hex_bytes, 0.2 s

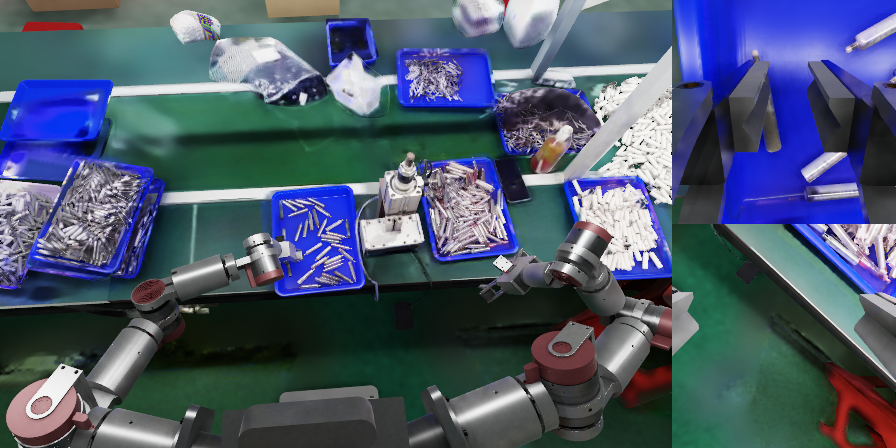R 401 1118 366, -5 95 30, 71 -18 68, 82. L -143 1289 474, 12 97 23, 99 -14 9, 22. Camera 1322, 0 91 42, 100 1 0

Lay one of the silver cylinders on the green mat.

8008008008008008000277EF82F7FA800800800BE5
